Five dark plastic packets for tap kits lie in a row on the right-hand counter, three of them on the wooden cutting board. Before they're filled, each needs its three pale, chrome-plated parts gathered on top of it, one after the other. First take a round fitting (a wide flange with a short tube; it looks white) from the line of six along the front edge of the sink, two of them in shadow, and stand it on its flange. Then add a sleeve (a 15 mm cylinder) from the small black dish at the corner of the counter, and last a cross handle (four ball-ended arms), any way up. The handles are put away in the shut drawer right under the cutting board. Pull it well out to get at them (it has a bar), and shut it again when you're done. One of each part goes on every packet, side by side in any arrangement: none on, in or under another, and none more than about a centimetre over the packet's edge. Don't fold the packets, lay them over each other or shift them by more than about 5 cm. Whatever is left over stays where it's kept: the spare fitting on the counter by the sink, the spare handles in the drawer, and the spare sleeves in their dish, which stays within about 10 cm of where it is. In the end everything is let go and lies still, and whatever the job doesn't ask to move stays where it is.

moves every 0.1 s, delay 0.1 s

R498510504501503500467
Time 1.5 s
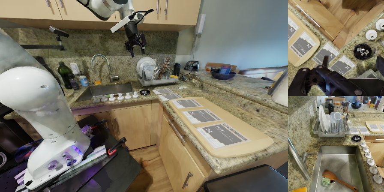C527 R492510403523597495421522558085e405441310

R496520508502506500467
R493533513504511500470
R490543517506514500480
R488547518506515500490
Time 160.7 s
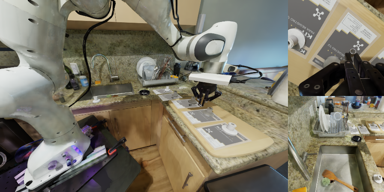C527 R580569348503600499431503573009e467463326

R524526486501502503491
R517529494501501503491
R511528500501500503491
R508526502
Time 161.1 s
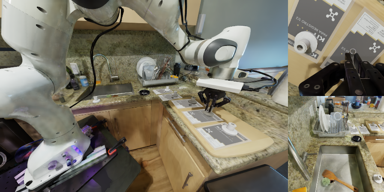C527 R585574342502600499433502574009e472468325

R508524503
R508521503
R509520503
R508519503
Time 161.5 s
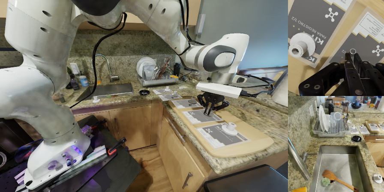C527 R585579342500600498433501574009e474471325

R508517503
R508516502
R507517502
R507515502
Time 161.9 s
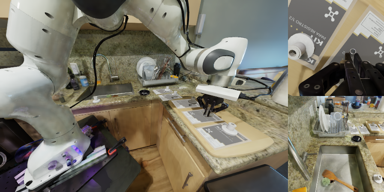C527 R586582342500600498433501574009e475472326

R507513502
R507511502
R507509502
R507509502
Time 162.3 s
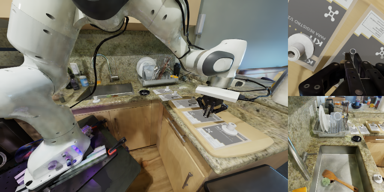C527 R586583342500600498433501574009e476473326

R507509502
R506508502
R505507502
R503503502
R502501502
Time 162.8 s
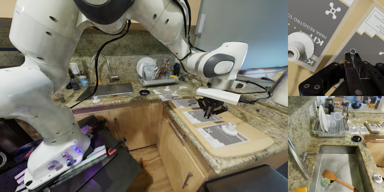C527 R587585342500600499433501574009e477474326

R500498502
R499498501
R498498500
R497499500
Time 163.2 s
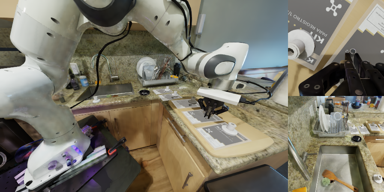C527 R588585343500600500433500574009e478475326

R497499500
R497499499
R497499499
R497499499
R497499499
R497500499
R497502499
R497502499500500501514
R497502499500500501512
R498501499500500500512
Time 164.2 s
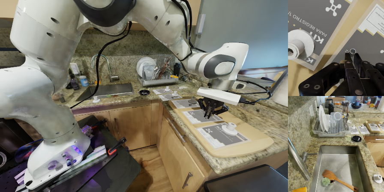C527 R588586343500600500433500574009e478475325

R498501500
R498501500
R498501500
hold
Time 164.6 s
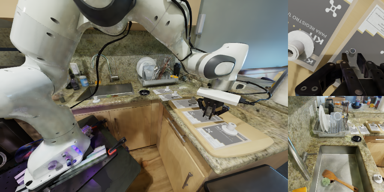C527 R588586343500600500433500574021e478475325

hold
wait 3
R500489500
R500480500
R498464503500501500522
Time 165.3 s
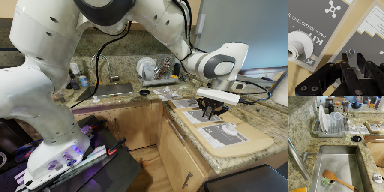C527 R587585343500600500433500574021e477474325

R494451505500501501522
R482458515500505502519
R472469524500508502509
R464486532499512502500
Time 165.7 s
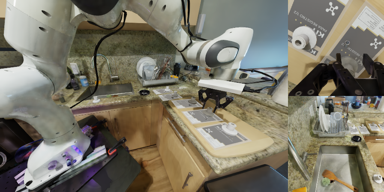C527 R587573345501600501433500574043e473470325

R458497536498514502500
R458501535498515502500
R461501533499515500500
R463500531499516500500
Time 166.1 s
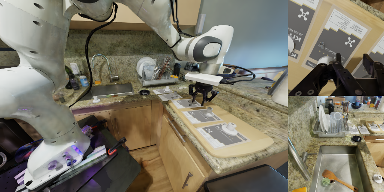C527 R577571355499600501440499580043e468464328

R464499530499516499500
R464499531499516499500
R465498532499516499500
R466498532499515499500
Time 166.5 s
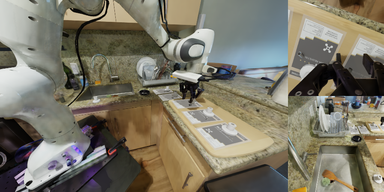C527 R565571366499600501452499588043e461459331

R466498532499515499500
R466498532499516499500
R467498532499516499500
R467498533499516499500
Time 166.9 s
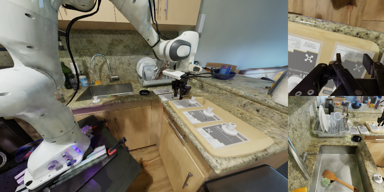C527 R555571376499600500463499593043e456456333

R467498533499516499500
R468498533499515499500
R468498533499515499500
R468498534499515498500
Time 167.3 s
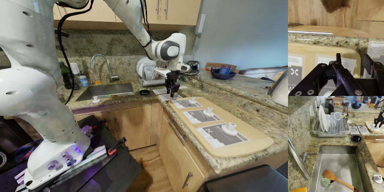C527 R544572386498600500475499597043e451453335

R469498533499515498500
R469498534499516498500
R470497534499516498500
R471497533499515498500
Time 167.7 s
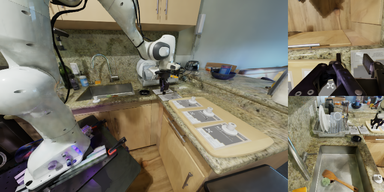C527 R535572395498600500485499599043e447452337

R471497533499515499500
R470498533499515499500
R471498533499515498500
R471498534499515498500
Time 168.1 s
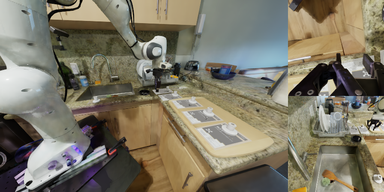C527 R525571406498600500498499600043e443451339

R471498535499515498500
R472498535499515498500
R472498535499515498500
R472499535499515498500
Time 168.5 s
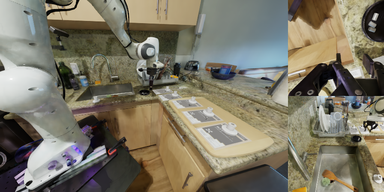C527 R514571416498600501510499599043e440450341

R474500533499515498500
R483500524498512498500
R487502521498510498500
R491504518498509498500
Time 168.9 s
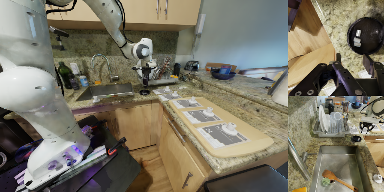C527 R503571426498600501523499597043e438450343

R493506517498508498500
R495507517498508498500
R498507514498506498500
R500508513498506498500
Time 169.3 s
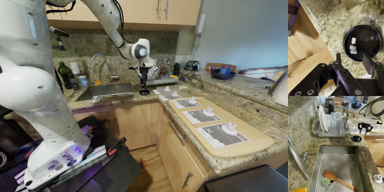C527 R499572430498600501529500596043e437451344

R502508513499505498500
R502508513499505498500
R502509513499505498500
R501509513498505498500
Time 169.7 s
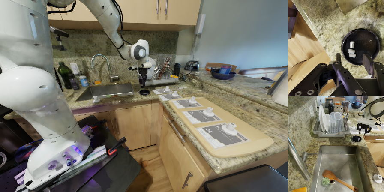C527 R497573431498600501531500595043e437451345

R501508513498505498500
R503506512498504498500
R506505510499503497500
R508504509499502497500
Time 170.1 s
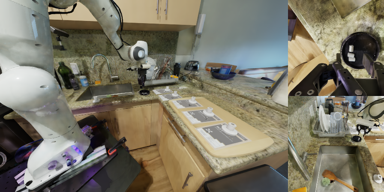C527 R495574432497600501533500594043e437451346

R508503508499502498500
R507504507498502498500
R506503507499502498500
R506502507
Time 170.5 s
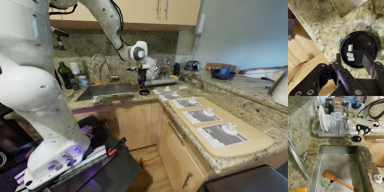C527 R496575433499600500534500594043e437452347

R504501505
R504500502
R502499500
R501499498
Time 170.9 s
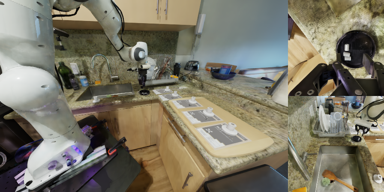C527 R497575435500600500535500594043e438453348

R499499498
R499499498
R498499498
R498499498
R498499498
R499499498
R499499498
R499499498
R496508498499500501471
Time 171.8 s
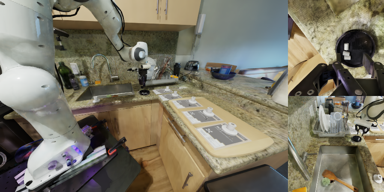C527 R498575435500600500536500593043e438453349

R493516499499499501471
R493523499499499501475
R495527500500499500485
R498522501501500499495
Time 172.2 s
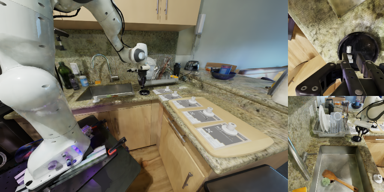C527 R496577434499600499535501594020e438453349

R501520502
R501517502
R502516502
R501515502
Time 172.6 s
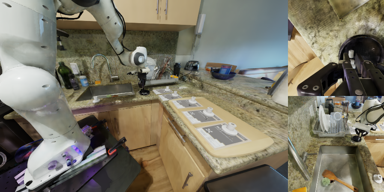C527 R495583434499600499534501594015e440455351

R501512502
R501512503
R502511503
R502512503
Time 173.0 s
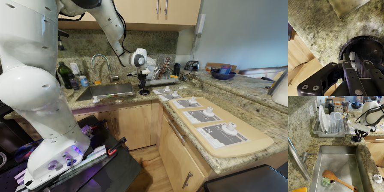C527 R495586434499600499534501594015e441456352

R502513502
R501511502
R501508502
R501506502
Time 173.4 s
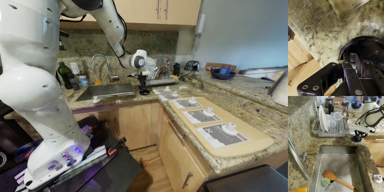C527 R496588434499600499534501594015e441456353

R501504502
R501504502
R501504502
R501504502501501500485
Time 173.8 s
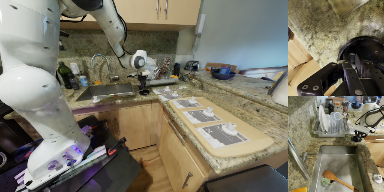C527 R496588434499600499534501594015e441457353

R501503501500500500485
R501502501500500500488
R500502501500500500491
R500501501500500500491
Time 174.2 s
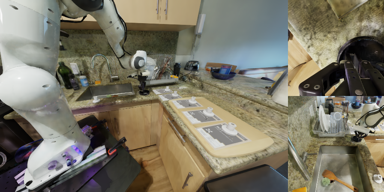C527 R496589435500600500535500594009e442457353

R500502501500500500491
R500502500
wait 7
R500493500
R500484500
R501466499500498500491
R502447497500496500491
R510440485500494501491
R516438473499493501491
R522453461499492501491
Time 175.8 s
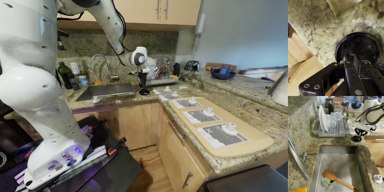C527 R498581435501600500533499594009e440455351

R525468454499493502491
R523480452500493503491
R521486451500493503491
R520487453500492503491
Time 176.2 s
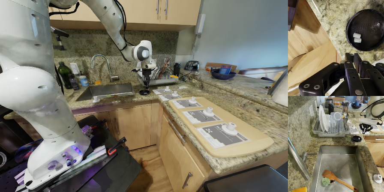C527 R508574424502600499529500596009e439451345

R518486456501493503491
R518485457502493503491
R518485457502493503491
R518484458502493502491
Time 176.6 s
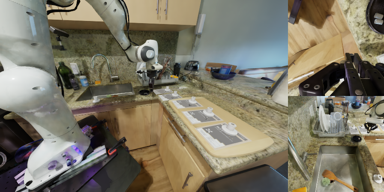C527 R516575411502600497524502597009e440451341

R519485459503493502491
R519485459503493502491
R519485461503493502491
R520485461503493502491
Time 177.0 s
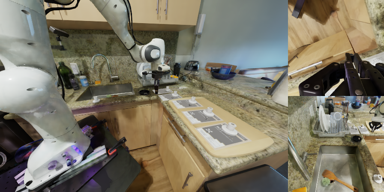C527 R525575399501600497519503598009e442450338

R520486461503493502491
R519486462504493502491
R520486462504493502491
R521486463504493502491
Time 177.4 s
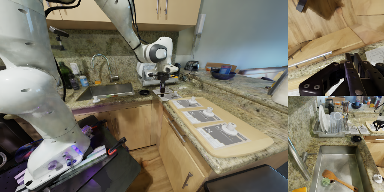C527 R533574386501600497514503599009e443450335

R522486464503493502491
R524486465503493502491
R526487466503493502491
R526488467504493502491
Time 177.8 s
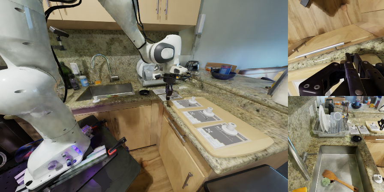C527 R540574374501600497509503600009e445450333

R527490467503493502491
R528490466503493502491
R528490468503493502491
R529490467503493503491
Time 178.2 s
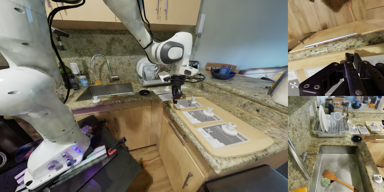C527 R549573362502600497505503600009e448451331

R529490467503493503491
R528490467503493503491
R528490467503493503491
R529490467504493503491
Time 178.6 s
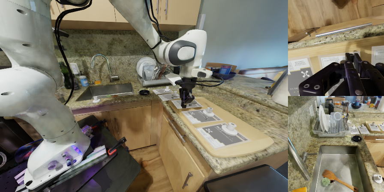C527 R557574350502600496500504600009e453453329

R528490468504493503491
R529490468504493503491
R530490467503492503491
R530489469503492503491
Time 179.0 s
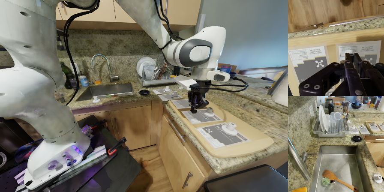C527 R565574339502600497495504600009e458456327

R530489468504493503491
R531490468504493503491
R531490468504493503491
R531490468504493502491
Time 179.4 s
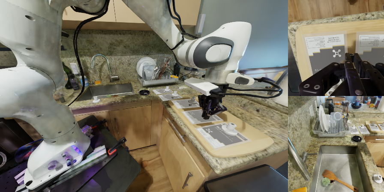C527 R574574327501600496490504599009e463460325

R532490468504492502491
R531489469505492502491
R530495470505493502491
R528500473505494502491
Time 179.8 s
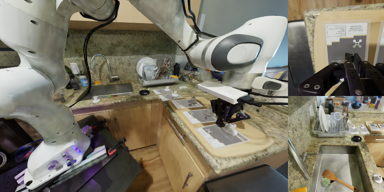C527 R582574316501600496485504599009e469465322

R522500483504495502491
R515506492504495502491
R510507500505496502491
R506508504505497502491
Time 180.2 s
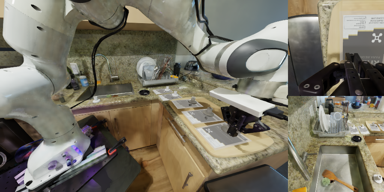C527 R587577308501600495483505598009e474470319

R505506504505497501491
R504501503505497500491
R505498503505497500491
R505496504505498499491
